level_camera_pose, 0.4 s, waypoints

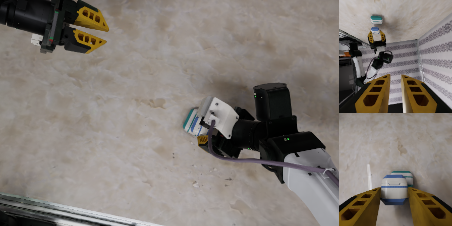R 85 707 132, -64 72 25, 41 5 91, 44. L -114 507 256, 89 45 -9, 18 -15 97, 15. Camera 769, 0 97 23, 100 0 0
R521677283436572525541505591044 L471627314589545491518485597015

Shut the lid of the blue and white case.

R519680289438573529544501590000 L471627314589545491517485597014
